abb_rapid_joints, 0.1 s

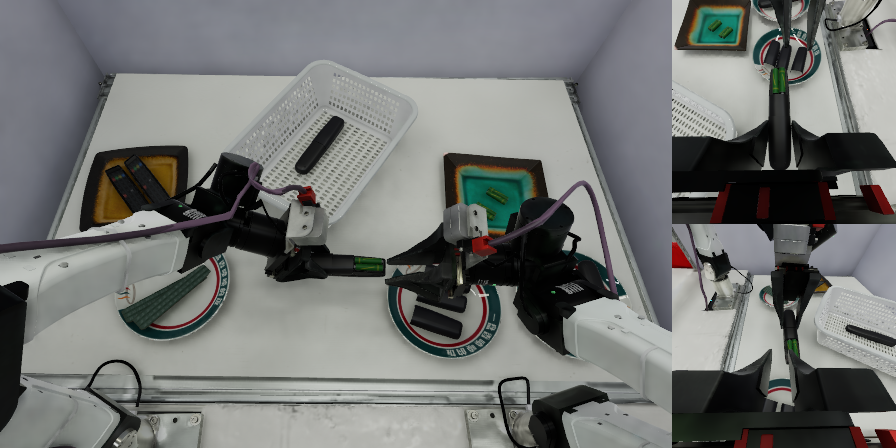R joints 15 68 21 28 -68 -20, 214 -89 162, 10 99 -13, 100 -9 3, 25. L joints -29 93 50 -6 54 44, 252 17 112, -8 -89 -45, -100 9 0, 35. Camera 1 5 707, 47 -1 -88, -2 -100 1
T_ROB_R: MoveAbsJ [15.2,67.8,21.1,28.1,-67.8,-19.9], vmax, fine, tool0;
T_ROB_R: g_MoveTo 24.6;
T_ROB_L: MoveAbsJ [-29.3,93.4,49.8,-6.3,54.4,44.3], vmax, fine, tool0;
T_ROB_L: g_MoveTo 35.0;

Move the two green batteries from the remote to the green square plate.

T_ROB_R: MoveAbsJ [18.1,77.2,22.3,46.7,-64.2,-14.4], vmax, fine, tool0;
T_ROB_R: g_MoveTo 23.6;
T_ROB_L: g_MoveTo 0.0;
